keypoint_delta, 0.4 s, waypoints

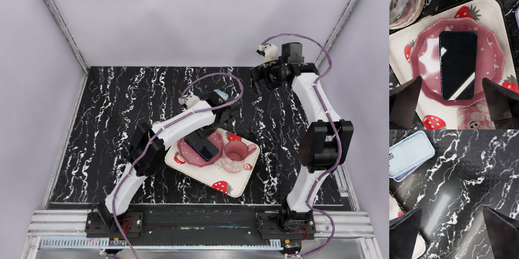R 262 761 646, -35 72 60, 87 1 50, 87. L 15 844 471, -38 85 37, 73 3 68, 87. Camera 959, 0 86 50, 100 0 0

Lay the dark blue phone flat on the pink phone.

R500500500496500498504500502 L498492500507499503499502499
